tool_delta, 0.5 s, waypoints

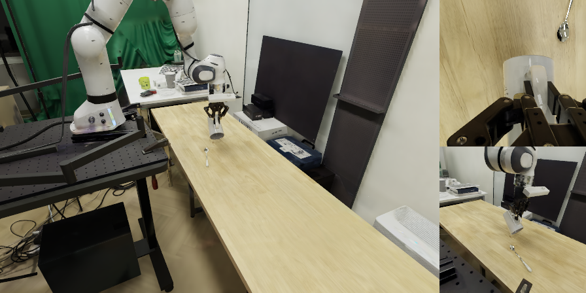R -20 540 1235, -1 100 1, -97 -1 -23, 17. Camera 685, 0 49 87, 100 0 0

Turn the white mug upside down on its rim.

R516497524500423498483
